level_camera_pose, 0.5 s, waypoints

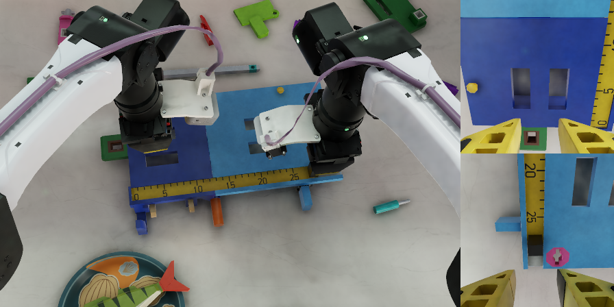R 153 735 333, -5 100 0, -17 0 99, 30. L -81 752 370, 11 99 6, 15 4 -99, 27. Camera 859, 4 91 41, 100 -4 0
R538684333495600500483500599030 L480688343511599506515504401027

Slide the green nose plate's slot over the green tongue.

R539685333497600499484500599030 L480689343510599505515504401027
